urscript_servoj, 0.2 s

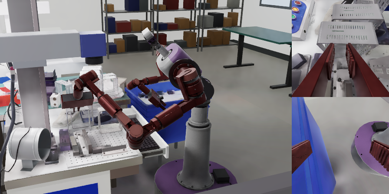R joints 151 -32 -121 -116 93 127 -124, 158 -411 -83, -73 2 -69, 7 100 -4, 92. L joints -23 66 -46 -83 -84 81 28, 739 173 160, 18 -69 -71, -97 -25 0, 17. Base. Camera 498 1871 841, -8 -94 -34, -100 9 0
servoj([2.6419, -0.5664, -2.1052, -2.0266, 1.6155, 2.2152, -2.1612]) # right
rq_move(0) # right
servoj([-0.4096, 1.1553, -0.7959, -1.4425, -1.4706, 1.4130, 0.4922]) # left
rq_move(208) # left
set_base([0.000, 0.000, 0.0000])

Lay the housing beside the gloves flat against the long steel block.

servoj([-0.3986, 1.1508, -0.7759, -1.5813, -1.4465, 1.4266, 0.3534]) # left
rq_move(212) # left
set_base([0.000, 0.000, 0.0007])
